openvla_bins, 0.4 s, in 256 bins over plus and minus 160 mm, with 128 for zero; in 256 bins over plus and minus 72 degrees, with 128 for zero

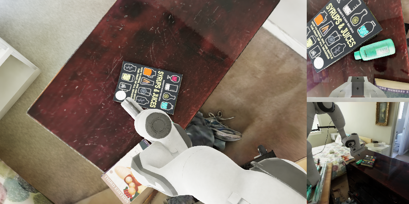R -32 69 1260, -16 3 99, 68 73 9, 0. Camera 1340, 0 -13 -99

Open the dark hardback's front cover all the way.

116 114 145 153 152 88 0
